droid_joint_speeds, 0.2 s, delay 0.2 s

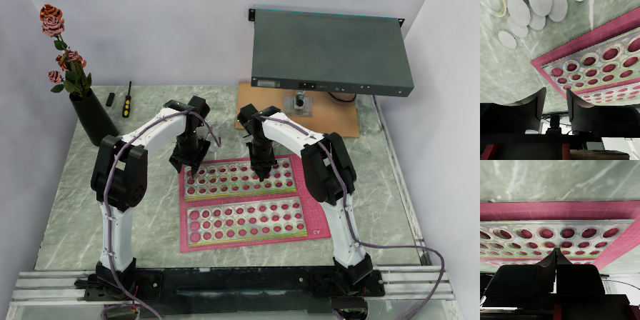R joints 31 129 102 -64 0 26, 331 -86 22, -1 -1 -100, 9 -100 1, 0. L joints -25 121 96 -65 -1 -4, 338 150 51, 3 0 -100, -36 -93 -1, 44. Camera -170 6 949, 52 -2 -85, -2 -100 1

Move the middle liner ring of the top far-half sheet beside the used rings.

[0.00, 0.00, 0.00, 0.00, 0.00, 0.00, 1.00, -0.02, 0.02, -0.15, 0.16, 0.00, -0.04, 0.48]
